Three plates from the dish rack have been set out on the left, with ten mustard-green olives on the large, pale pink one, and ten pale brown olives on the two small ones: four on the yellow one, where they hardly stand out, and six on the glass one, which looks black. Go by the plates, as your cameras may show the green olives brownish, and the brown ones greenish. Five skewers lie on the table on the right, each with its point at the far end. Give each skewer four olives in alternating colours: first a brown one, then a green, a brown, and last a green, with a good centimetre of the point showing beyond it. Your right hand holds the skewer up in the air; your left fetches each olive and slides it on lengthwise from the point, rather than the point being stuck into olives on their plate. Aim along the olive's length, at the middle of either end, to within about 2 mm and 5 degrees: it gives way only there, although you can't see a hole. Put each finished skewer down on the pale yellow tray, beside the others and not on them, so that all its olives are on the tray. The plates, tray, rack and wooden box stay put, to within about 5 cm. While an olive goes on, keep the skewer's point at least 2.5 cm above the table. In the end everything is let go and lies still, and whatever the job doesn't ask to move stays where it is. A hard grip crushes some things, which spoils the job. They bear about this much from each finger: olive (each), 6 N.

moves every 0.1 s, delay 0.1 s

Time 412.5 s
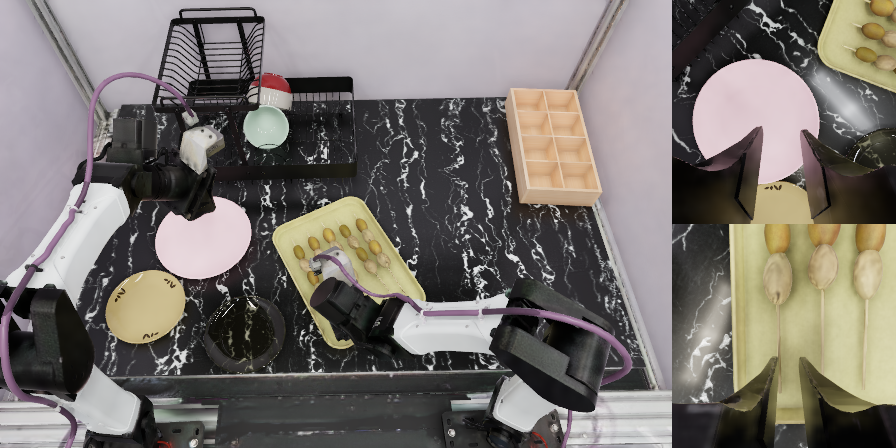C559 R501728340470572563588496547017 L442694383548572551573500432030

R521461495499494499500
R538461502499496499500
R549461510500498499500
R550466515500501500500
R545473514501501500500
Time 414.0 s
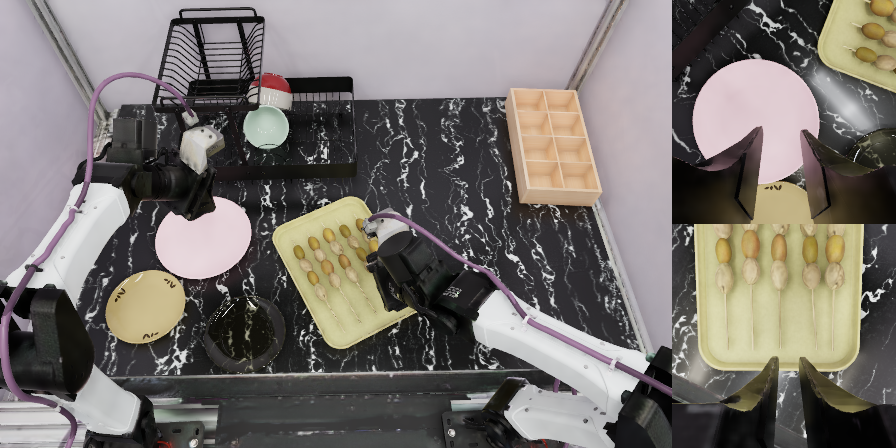C559 R521706344467570563589499546017 L442694383548572551573500432030

R498495502
R499496502
R499498501
hold
hold
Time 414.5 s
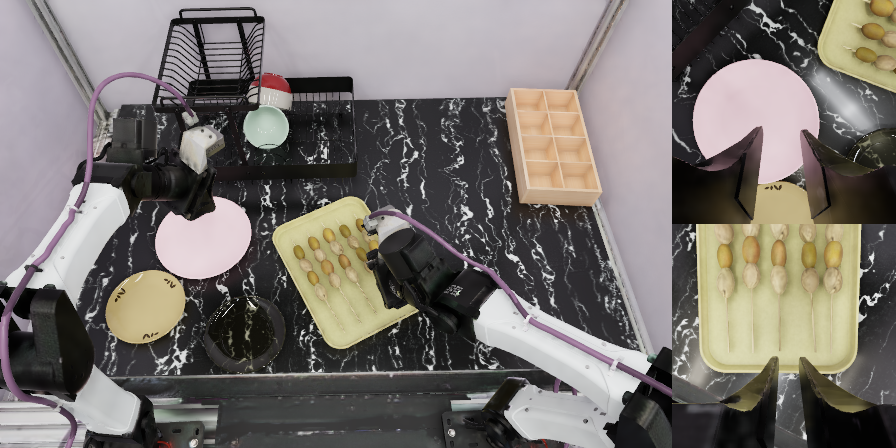C559 R521705345467569564589499547017 L442694383548572551573500432030

hold
hold
hold
hold
hold
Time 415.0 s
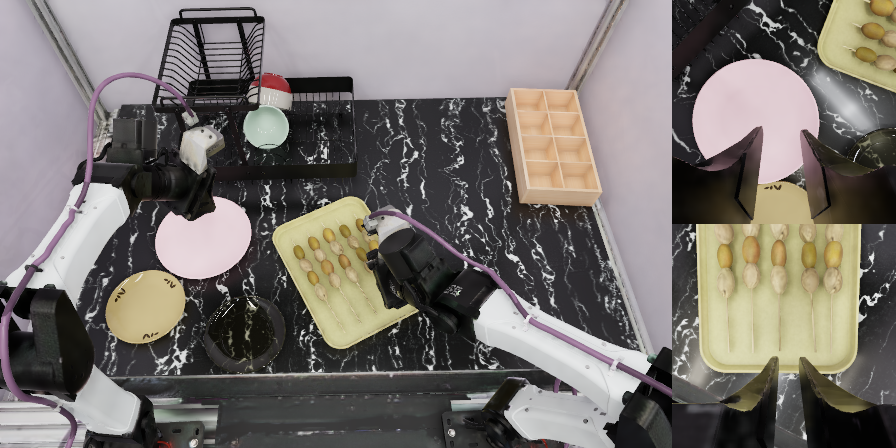C559 R521705345467569564589499547017 L442694383548572551573500432030

hold
hold
hold
hold
hold
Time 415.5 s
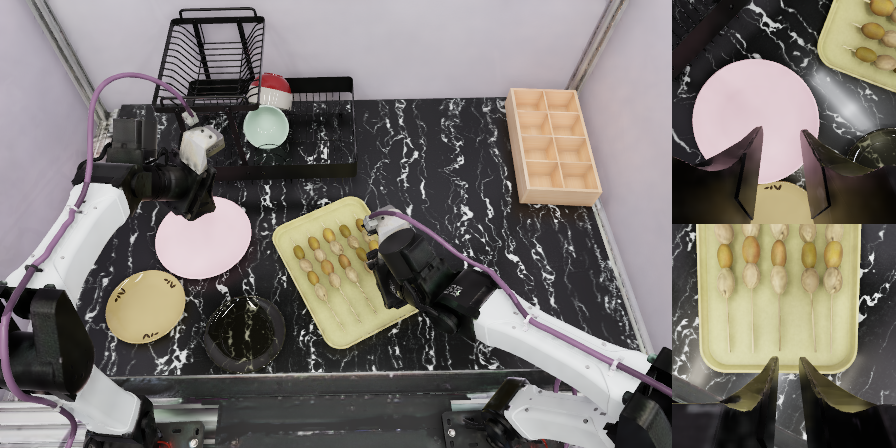C559 R521705345467569564589499547017 L442694383548572551573500432030

done
